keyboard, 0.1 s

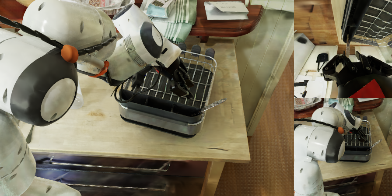R 137 799 669, 58 80 -12, 11 6 99, 47. Camera 1050, 0 78 62, 100 0 0

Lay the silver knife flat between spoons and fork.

> d3 f3 x1
